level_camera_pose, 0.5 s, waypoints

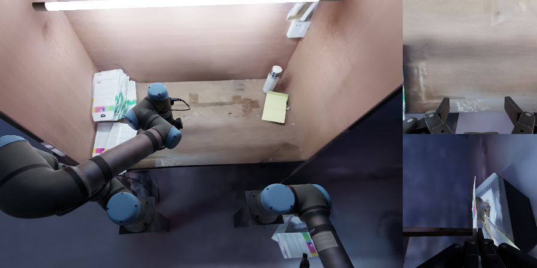R 579 1336 -61, 45 37 81, 3 90 -43, 2. L -166 917 502, 1 100 0, 100 -1 6, 88. Camera 1068, 0 88 47, 100 0 0
R645834235545537581503590457002 L459729376501600500600499506088

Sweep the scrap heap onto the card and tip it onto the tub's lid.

R607821230545525586502596471000
